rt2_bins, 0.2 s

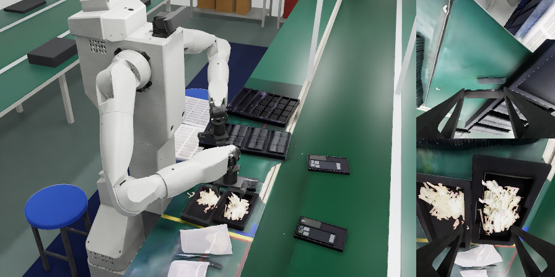R 420 -133 70, 0 1 -100, 100 7 0, 89. L 265 201 57, 6 4 -100, -56 83 0, 74. Camera 815 -1444 1299, -29 77 -56, 94 35 0

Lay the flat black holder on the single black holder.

0 128 128 128 128 128 128 2 129 134 127 129 129 134 60
